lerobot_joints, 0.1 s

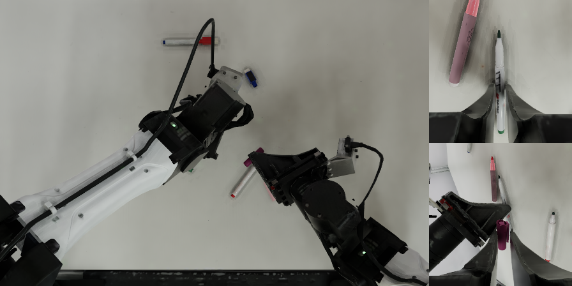R joints 45 72 17 24 16 91, 251 -77 79, 78 39 -49, -36 -35 -86, 13. L joints -45 112 72 -27 -9 -20, 301 24 20, 39 -17 -90, -40 -92 0, 9. Camera 151 5 752, 19 0 -98, 0 -100 0
{"right_j1.pos": 44.6, "right_j2.pos": 72.2, "right_j3.pos": 16.9, "right_j4.pos": 23.6, "right_j5.pos": 15.5, "right_j6.pos": 90.9, "right_grip.pos": 15, "left_j1.pos": -45.2, "left_j2.pos": 112.3, "left_j3.pos": 72.1, "left_j4.pos": -26.9, "left_j5.pos": -8.9, "left_j6.pos": -19.8, "left_grip.pos": 10}

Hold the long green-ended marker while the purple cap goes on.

{"right_j1.pos": 44.6, "right_j2.pos": 72.2, "right_j3.pos": 16.9, "right_j4.pos": 23.6, "right_j5.pos": 15.5, "right_j6.pos": 90.9, "right_grip.pos": 0, "left_j1.pos": -44.9, "left_j2.pos": 104.9, "left_j3.pos": 70.7, "left_j4.pos": -27.5, "left_j5.pos": -8.4, "left_j6.pos": -19.7, "left_grip.pos": 0}
